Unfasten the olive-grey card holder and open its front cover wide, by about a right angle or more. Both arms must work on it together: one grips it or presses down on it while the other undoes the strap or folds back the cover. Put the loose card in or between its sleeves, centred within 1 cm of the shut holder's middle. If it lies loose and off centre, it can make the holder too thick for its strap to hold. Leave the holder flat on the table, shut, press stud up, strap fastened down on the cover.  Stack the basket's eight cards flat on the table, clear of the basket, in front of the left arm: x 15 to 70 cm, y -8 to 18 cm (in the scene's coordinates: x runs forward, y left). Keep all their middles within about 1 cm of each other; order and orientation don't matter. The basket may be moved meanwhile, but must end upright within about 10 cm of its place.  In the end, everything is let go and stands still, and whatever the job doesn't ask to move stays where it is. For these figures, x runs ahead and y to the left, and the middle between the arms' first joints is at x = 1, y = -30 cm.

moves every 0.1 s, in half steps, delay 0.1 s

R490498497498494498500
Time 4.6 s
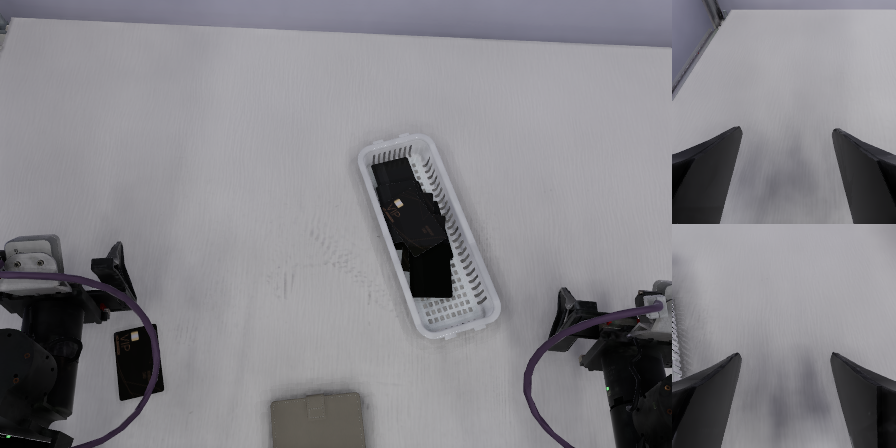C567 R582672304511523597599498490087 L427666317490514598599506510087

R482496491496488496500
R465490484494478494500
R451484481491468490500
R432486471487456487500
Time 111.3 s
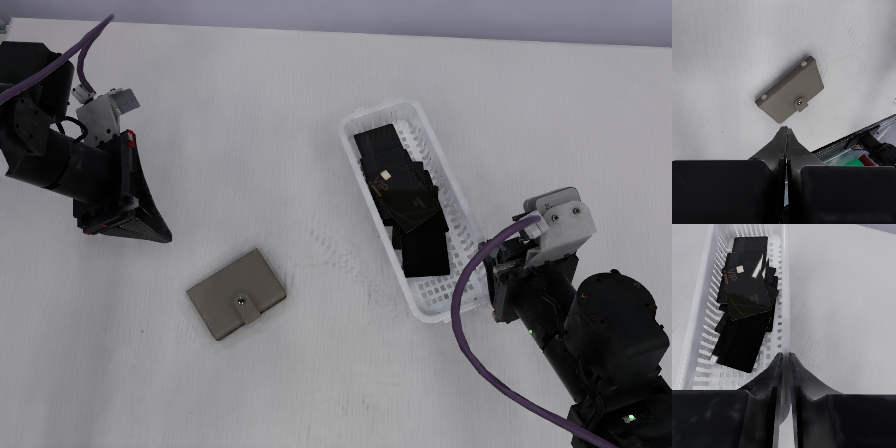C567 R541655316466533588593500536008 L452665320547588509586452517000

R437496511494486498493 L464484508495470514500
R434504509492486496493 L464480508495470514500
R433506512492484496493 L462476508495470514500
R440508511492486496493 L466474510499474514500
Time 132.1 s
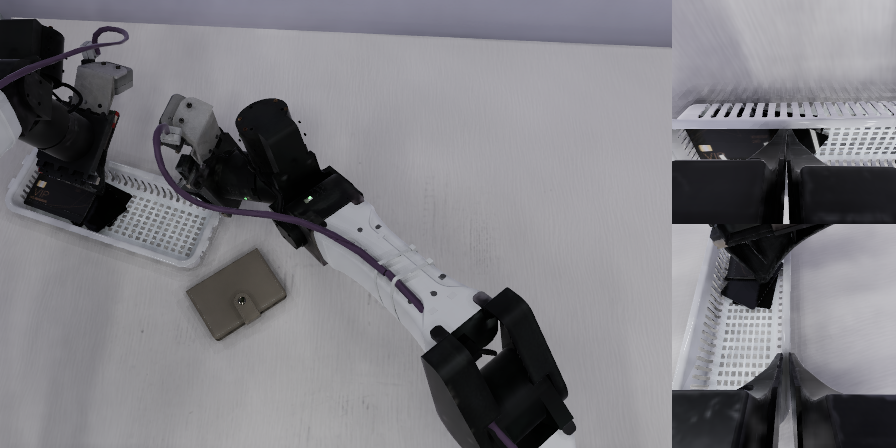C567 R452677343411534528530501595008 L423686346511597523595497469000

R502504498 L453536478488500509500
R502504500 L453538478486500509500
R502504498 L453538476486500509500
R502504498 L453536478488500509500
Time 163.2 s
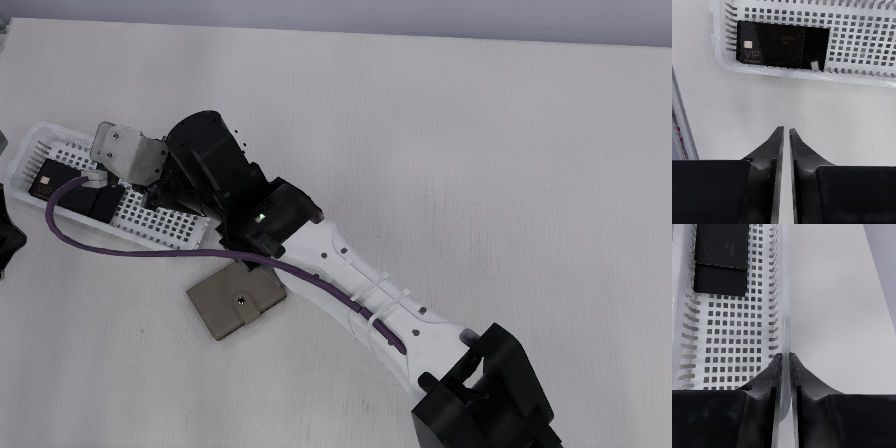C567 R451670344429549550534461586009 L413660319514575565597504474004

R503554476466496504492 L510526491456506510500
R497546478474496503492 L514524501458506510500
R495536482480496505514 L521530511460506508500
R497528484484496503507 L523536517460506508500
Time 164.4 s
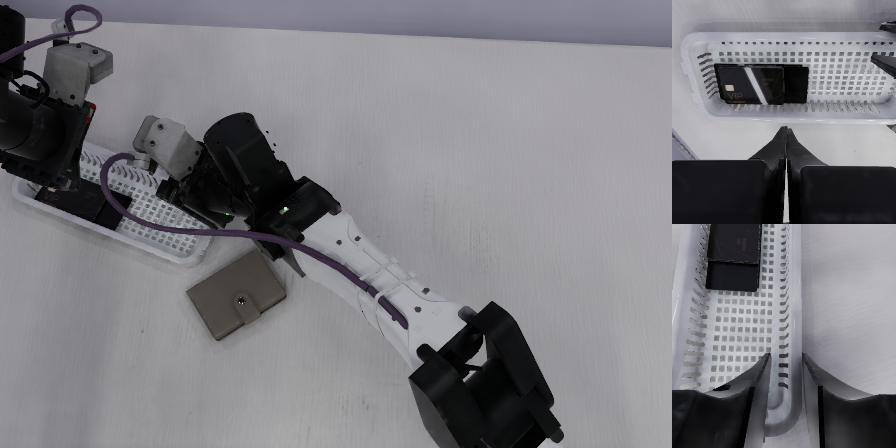C567 R452681342420547537536488592030 L426665338510595530593502464000

R500474492486494533490 L517546471478498503500
R502476492489496521490 L515544475484496503500
R502478492493496510483 L515548477486496503500
R501480490494496506490 L515554477486498503500
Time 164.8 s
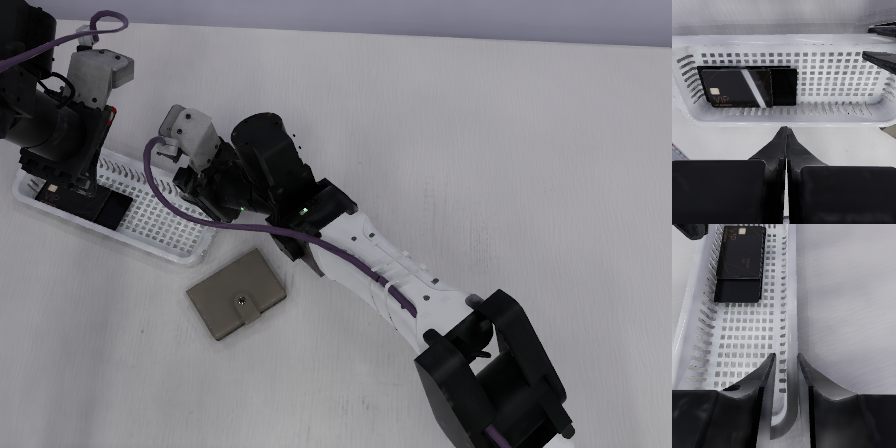C567 R452680343414537534536498593019 L429668337509597525593501464000

R501484490496496504493 L511552479488498503500
R503484490 L505542486490498503500
R504486492498498502489 L503542486492498502500
R504486494498498500489 L503540486492498502500
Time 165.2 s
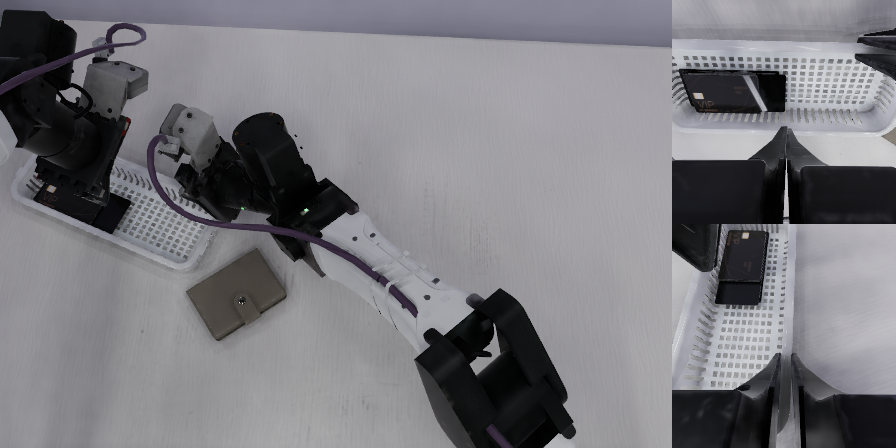C567 R452680342413536533535500594010 L432671335509597523593500464000

R502488498500500500492 L507544484490498503500
R502494500500500500493 L509540484492498502500
R502496502500500498493 L505534486492498502500
R502496502 L501534484492498502500
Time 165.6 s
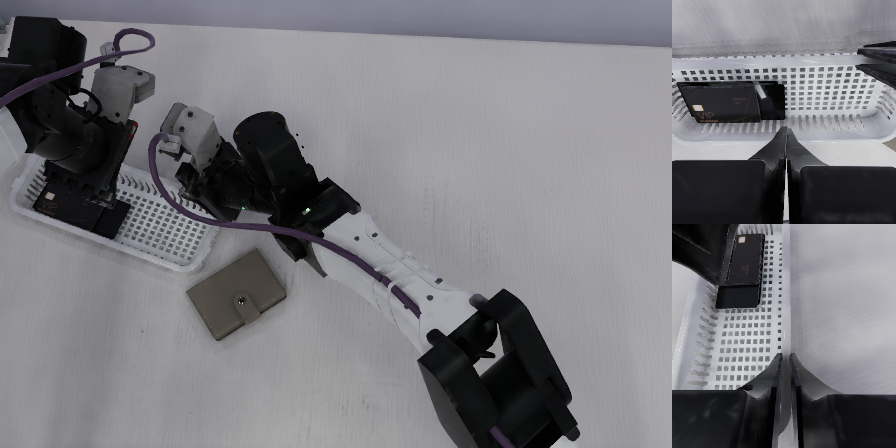C567 R452679341412536532535501594008 L433673335509597523593500464000

R502496502 L495526486492498502500
R500494502 L495526486492498502500
R500494502 L495524486492498502500
R500496502 L495524486492498502500
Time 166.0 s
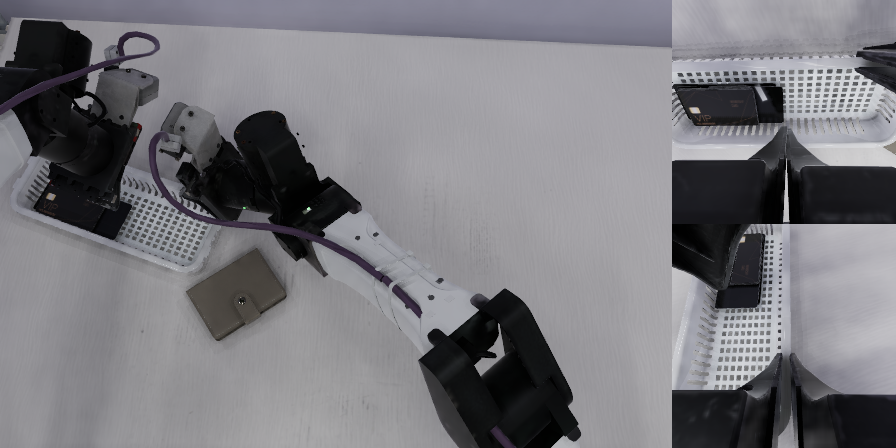C567 R452679341412536532535502594008 L434674335509597523593500464000

R500496502 L495522486492498502500
R500496504 L495518490494500500500
R498496504 L498514494
R498496504 L498510496
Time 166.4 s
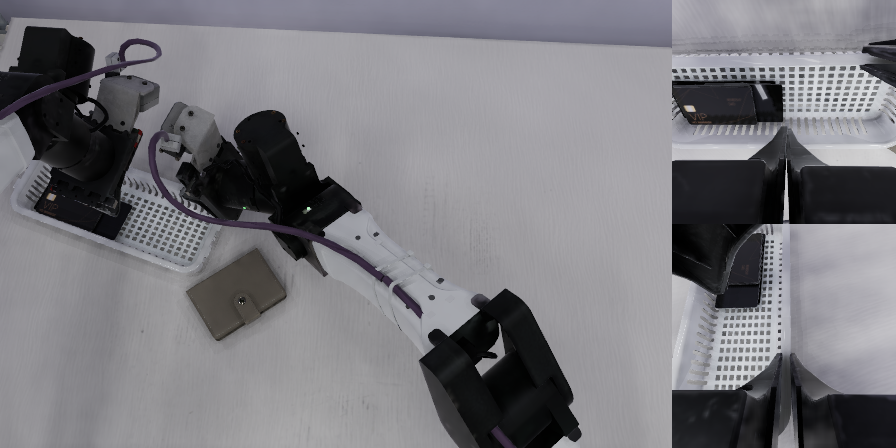C567 R452679341413536532535502594008 L434676333508598521593500464000

R498496502 L498506498
R498498502
hold
hold
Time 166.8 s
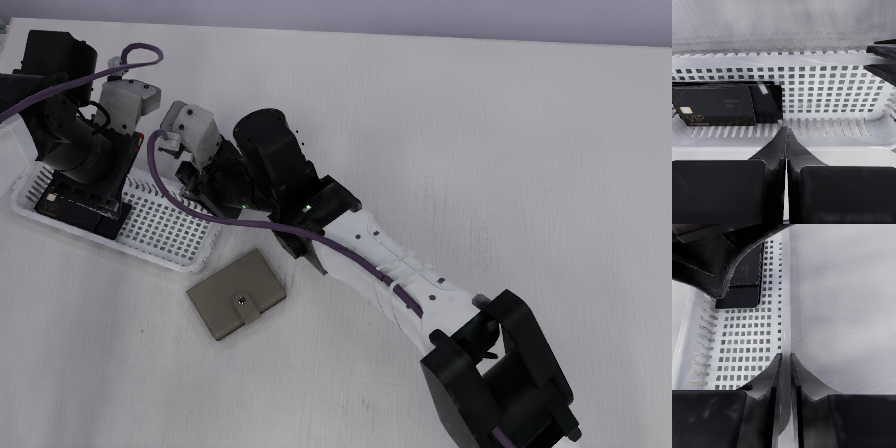C567 R453678341413537532535502594008 L434677333508598520593500464000

hold
L506516500
L512530499
L512542499
L512544501
L512542505
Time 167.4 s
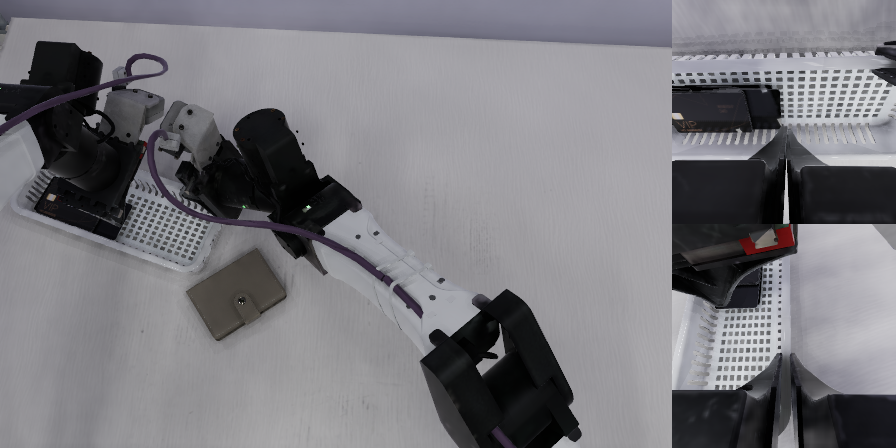C567 R453678341413537532535502594008 L434681332508598518593499464000

L511540509
L509530510
L506522508502498500500
L506516506
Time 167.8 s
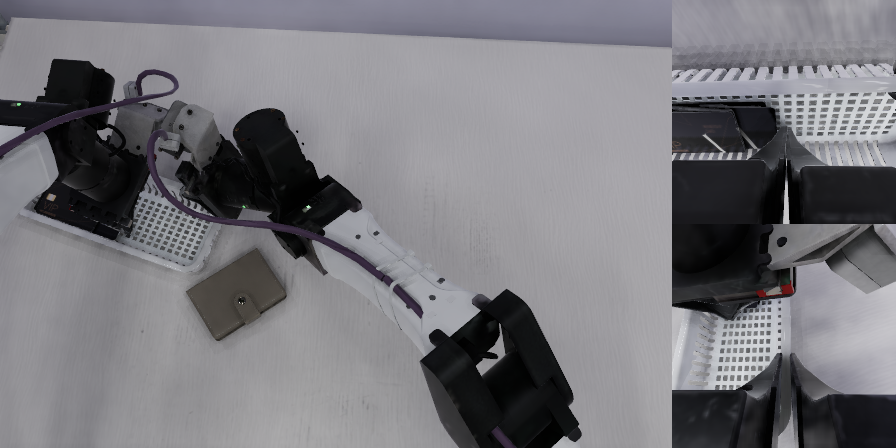C567 R452678341413537532535501594008 L434688332508598518593499464000

L506516502498498500500
L498516504
L488516507
L480516509
L475514513
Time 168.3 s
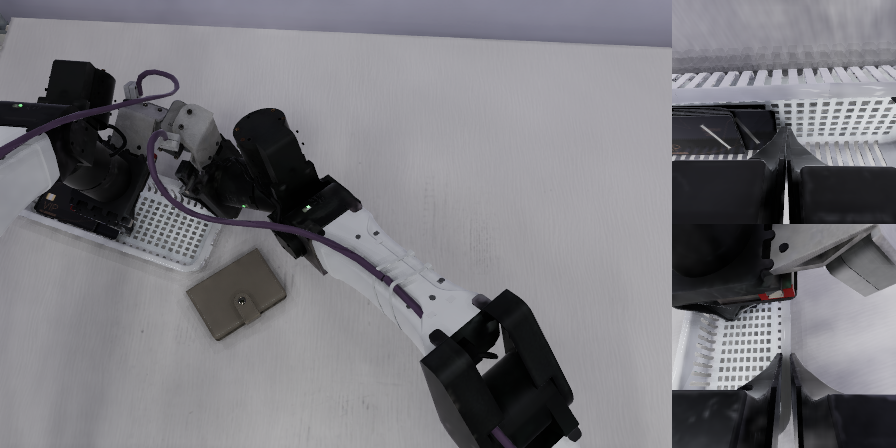C567 R452678342413536532535501594008 L434688332508598519593499464000

L467514516
L461514518
L457516516
L455516516
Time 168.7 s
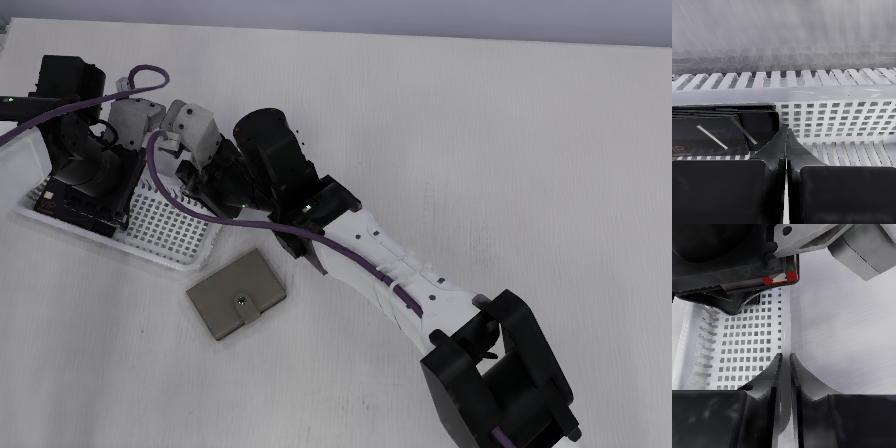C567 R453678342413536533535500594008 L432688334509598518594498465000

L455516514
L453516514
L451516515
L451516515498502506500
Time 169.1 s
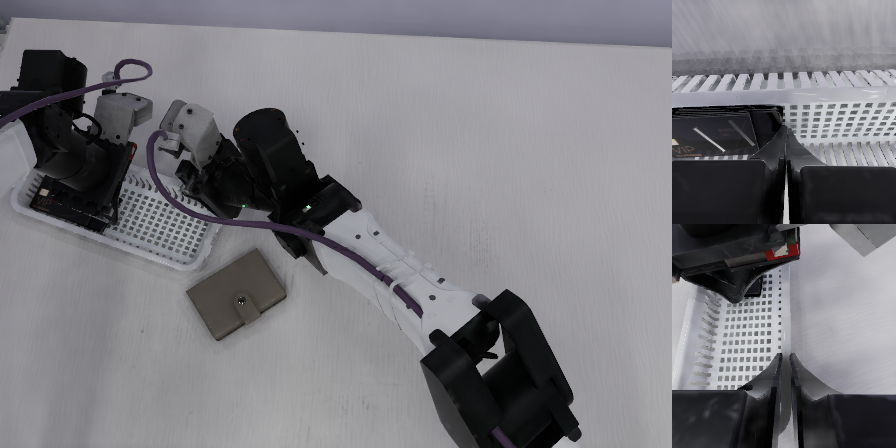C567 R453678342413536533535500594008 L428688336510598519594497465000

L460516510498502506500
L462516508498502506500
L462516508498504506500
L460516508498502506500
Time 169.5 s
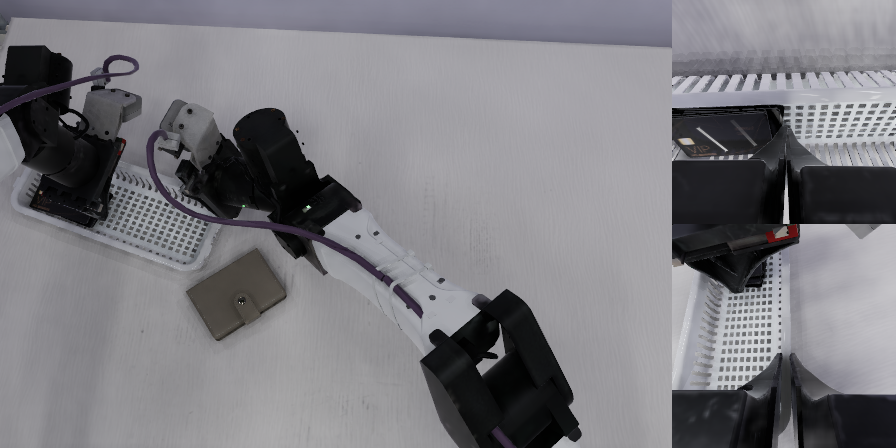C567 R453678342413536533535500594008 L425688337510598519594497465000

L458516510
L458516508
L456516510498502506500
L454516510498502506500
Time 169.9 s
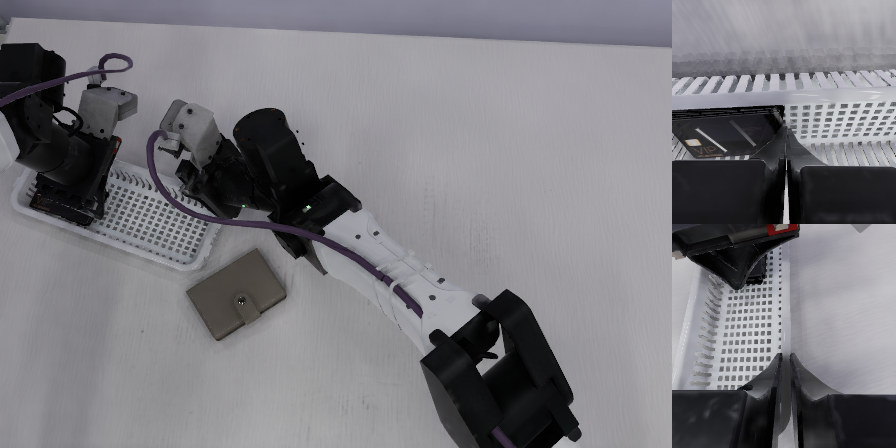C567 R453678342413536533535501594008 L424688338511598518593496464000

L454516510498500508500
L454516510501500510500
L454516510501500512500
L454516510501500512500
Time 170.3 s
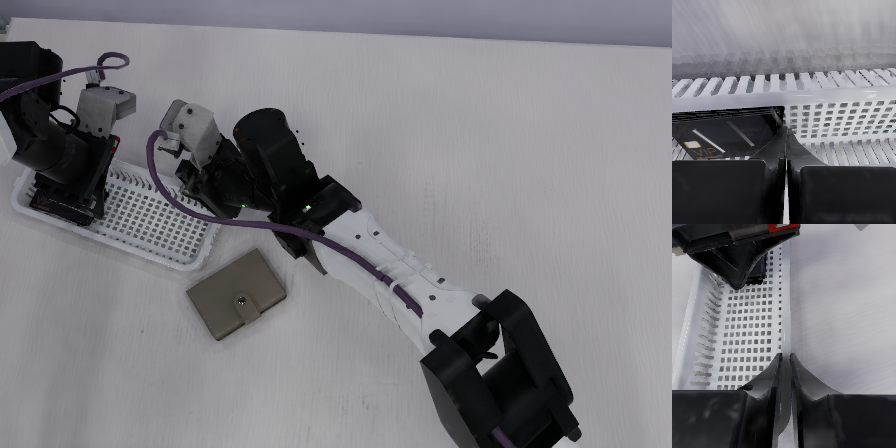C567 R452678342413536533535501594008 L424688338513598517593494464000

L454516510501500512500
L454516510503500512500
L454516510503500512500
L456516510503500512500
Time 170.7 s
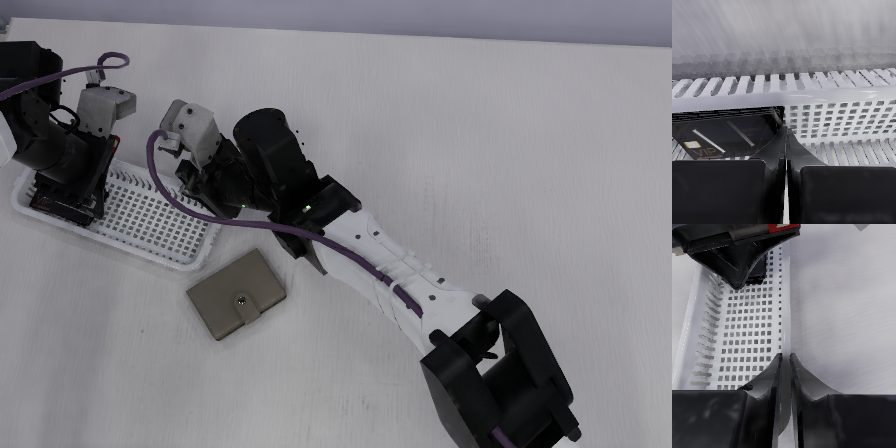C567 R452678342413536533535501594008 L424688338513598517593493464000

L456516510503500512500
L454516510503500512500
L470510508503500512500
L484502503505500512500
L496494500505500512500
L510488495505500512500
L510460495505498510500
L508430496504498508500
L506426496
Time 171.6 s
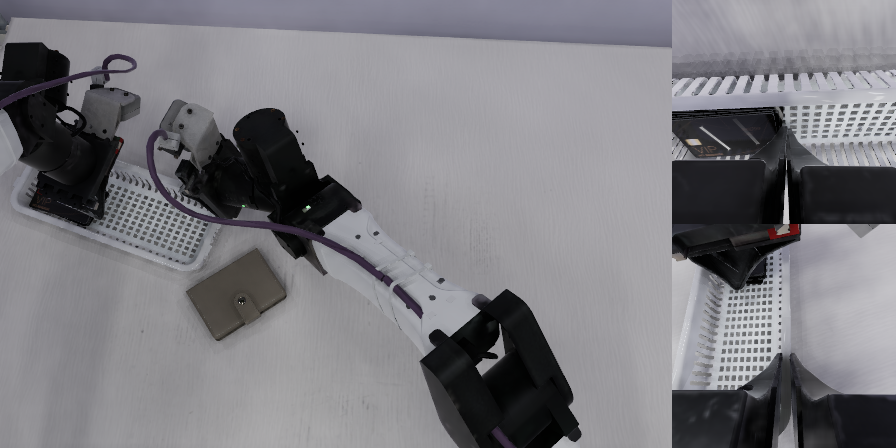C567 R452678342413536533535501594008 L424688337509598517593498464000

L502404492508498500514
R502502504 L497390490514498497506
R502504506 L487392479528498493512
R504504504 L474402471541498488500
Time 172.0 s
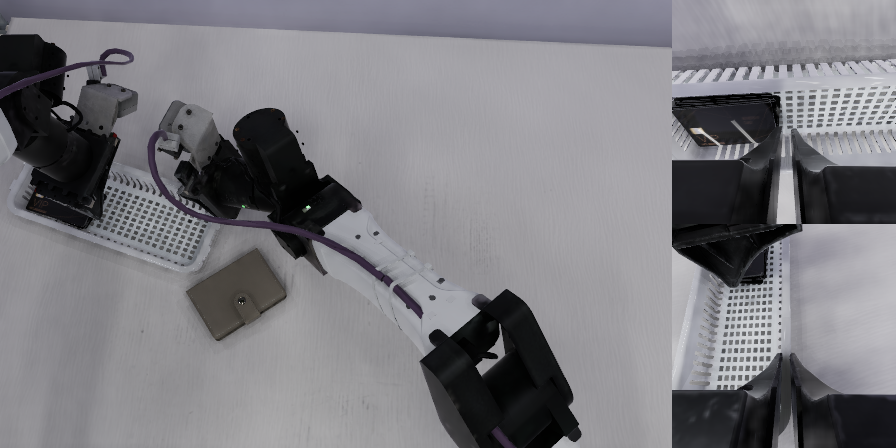C567 R452677341412536531534501594008 L424682336508598518593498464008

R504504504 L466424462551500483517
R502504504 L459438476559500481511
R502504504 L462444494565504479518
R502504504 L466444504569506478511
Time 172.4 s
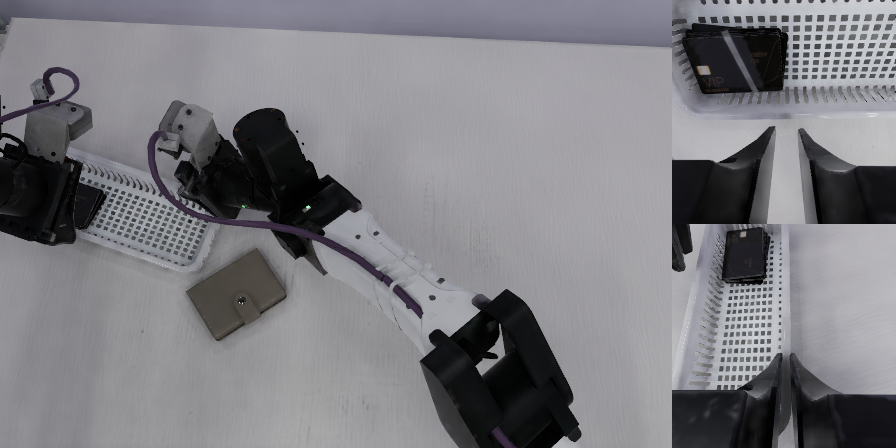C567 R452677341412536531534501594008 L417676325513594532595498468024

R502488502514502493493 L468444506571508480518
R500472500525502489493 L470442506571510480511
R500456496537502484493 L472446505573510482515
R500438494545500480493 L474450507573512482508
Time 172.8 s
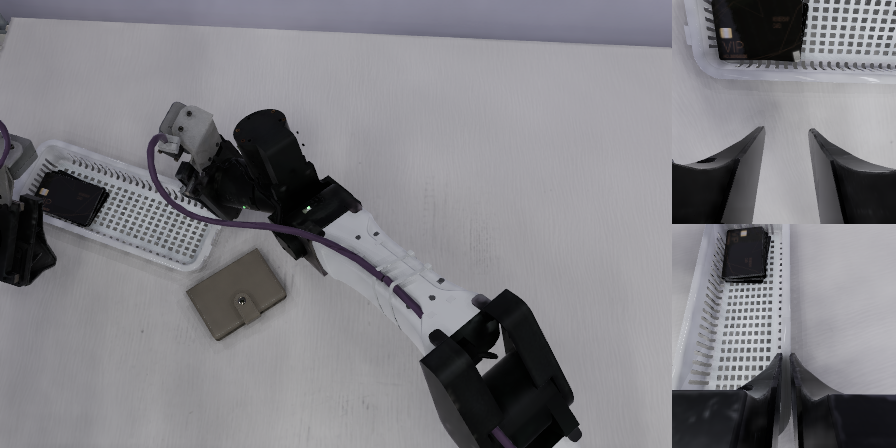C567 R453678342413536533534497594008 L410675318520582554595496470043

R495434488549500477493 L476462503573512484506
R491436486551500477493 L476468505573514484500
R493444482549498477493 L476476505575514486500
R491444482551498479493 L476478507575514488500
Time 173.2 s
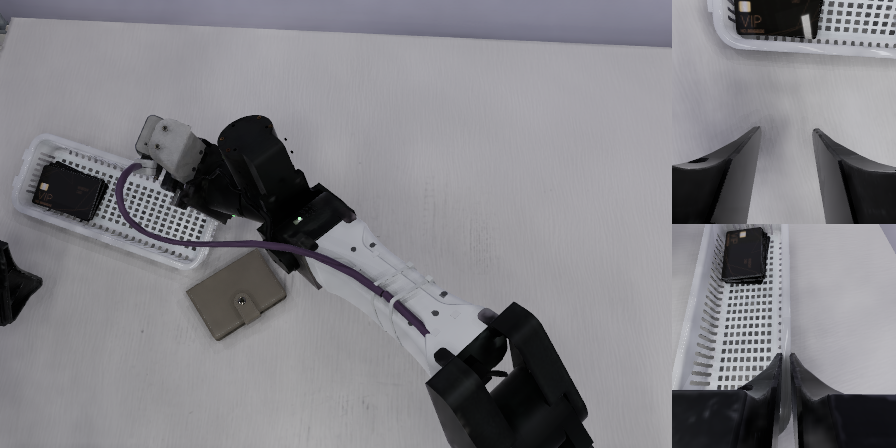C567 R452671340416537541533476591008 L405679312526565572596493471050

R491440484553498481493 L476478507578514490500
R491436484553498481493 L476480507578514492500
R491438484555500481493 L487470513562514495500
R489440485555500481493 L497452520546516502500
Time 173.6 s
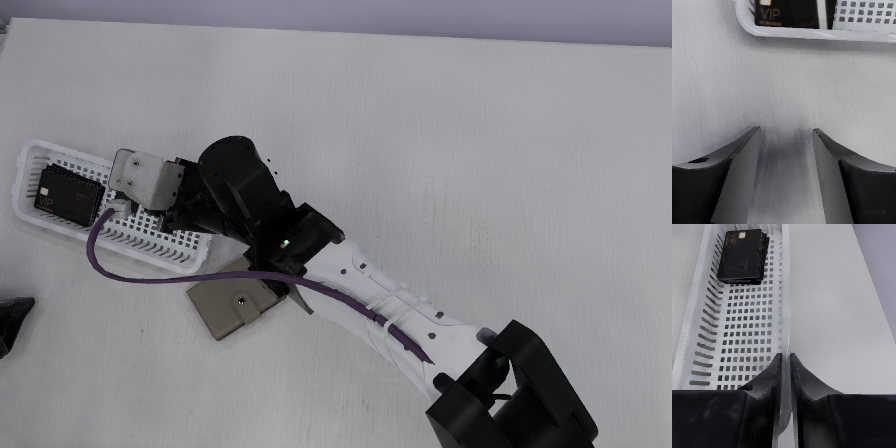C567 R451667337419536546528455585008 L400685308529542586595493471050

R489444483555500481493 L501446524532514506500
R489446483555498481493 L505454520522512505500
R489448481555500481493 L507464514516510501500
R491450480555500483493 L509472510512508499500
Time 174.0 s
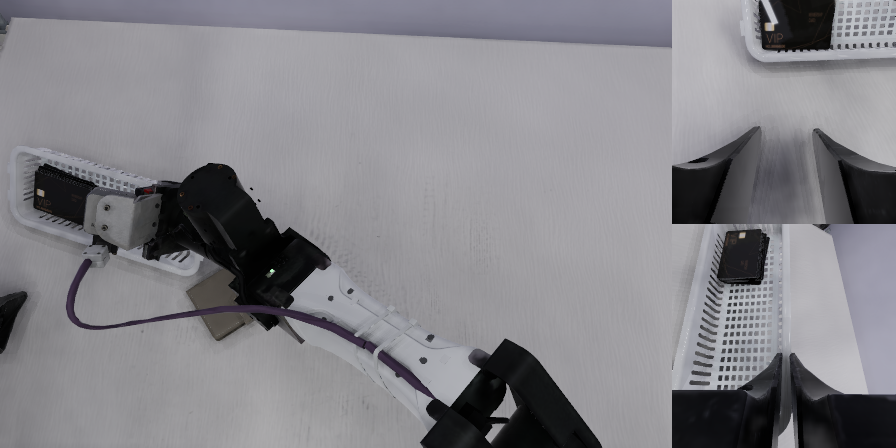C567 R449664334421533552521435573008 L399682310531531590595498468050

R491452478555500483493 L506478508508506500500
R491456476555500481493 L502484506506504502500
R491460476551500483493 L500490504
R491462478547500484493 L496492504
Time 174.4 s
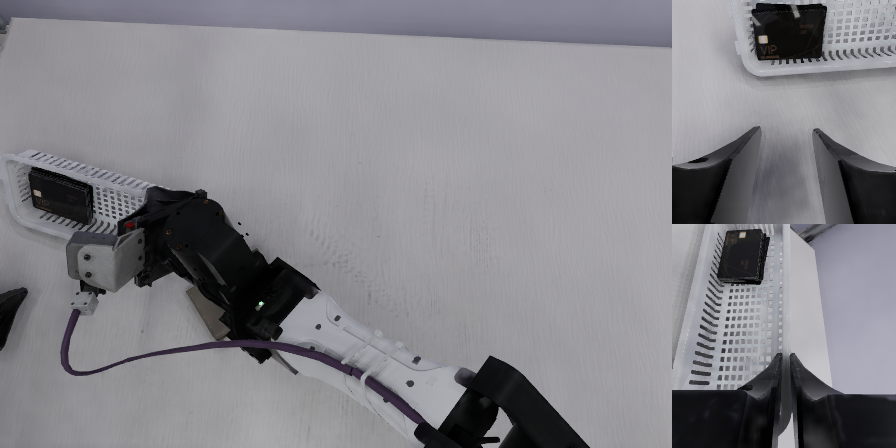C567 R447661330422528557513419558008 L400680311534527590594498465050

R495466480541502486493 L496494504
R499468488532502490493 L496494502
R499470488528502493493 L496494502
R499472488528502491493 L496496502
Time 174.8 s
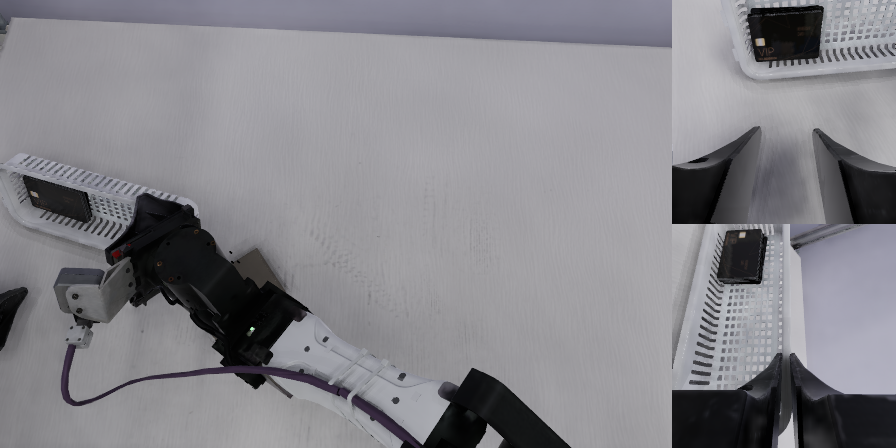C567 R445660327423523559507411545008 L400679311535527590593499464050

R497472484530502490493 L496498502
R495474480530502490493
R495476482524502495493
R497476488516502497493
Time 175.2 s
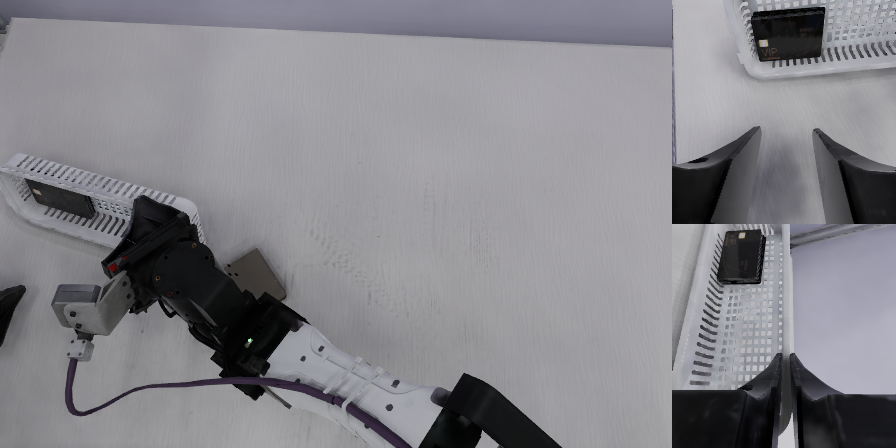C567 R444660326424521561503407535008 L400678311534526590593500464050

R500476494512502499493
R502478496510502499493
R502478496508502502493
R502480496508502502493
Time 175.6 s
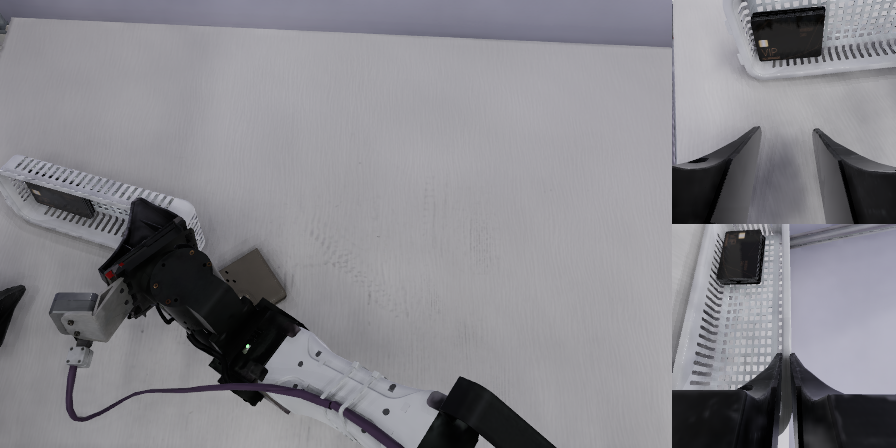C567 R444659325424520562501405532008 L400678311534526590593500464050

R500480496506502502493
R500480496
R498480496
R500482498
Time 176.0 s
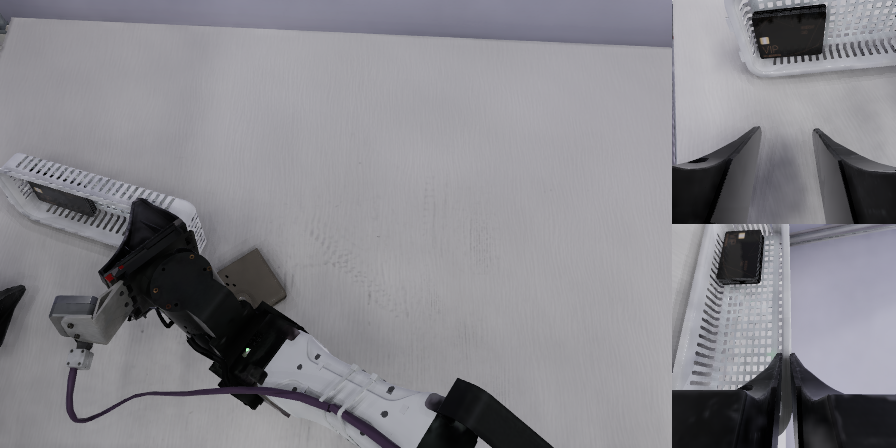C567 R444659325425519563501405530008 L400678311534526590593500464050

R500488500
R500496500
hold
R500508500
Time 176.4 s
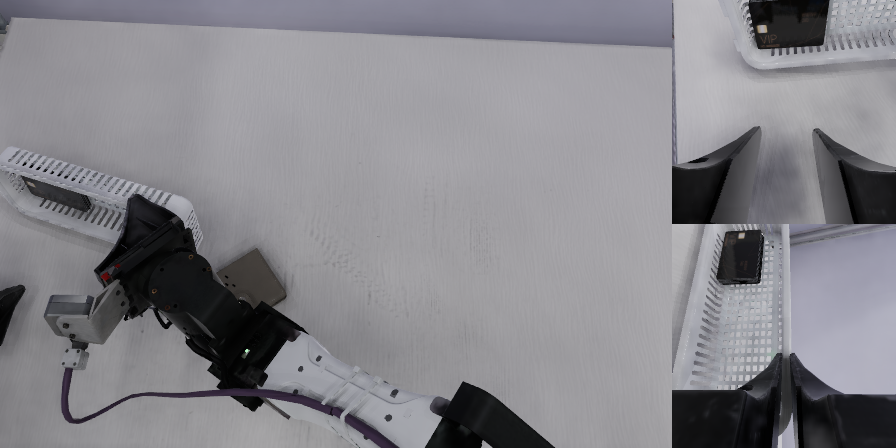C567 R444656325424517563503404529008 L400679311534527590594500465050

R500508500
R500508500
R500506500
R500506500
R500506500
R500506500
R500506500
R500506500
R500506500
R500506500
R500506500
R500506500
R500506500
R498510502 L503500510
R496514506 L507500518
R496516508 L512500535500498498500
R495520510 L516504547
R493524514500500500493 L519504561500494498500
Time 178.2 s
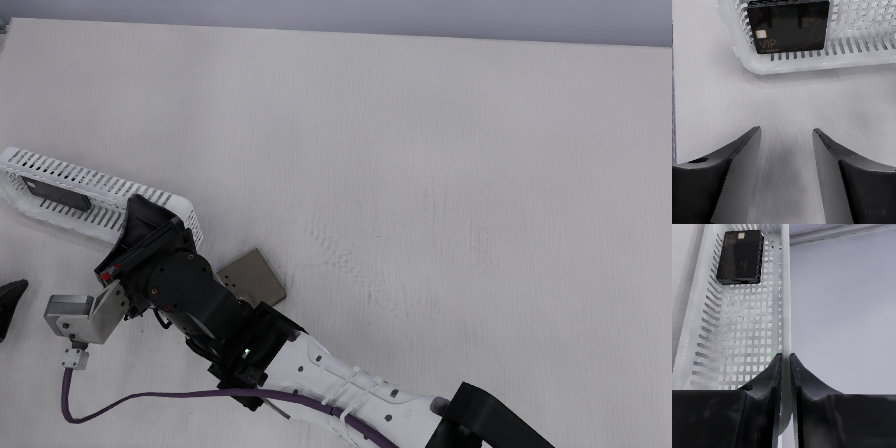C567 R444656325424517563503404529008 L401679314535527590593500464050

R493528516 L516498571500492498500
R491530520 L514494575502490500500
R491528520500500504493 L510492572504488500500
R489516521 L505496556504488498500
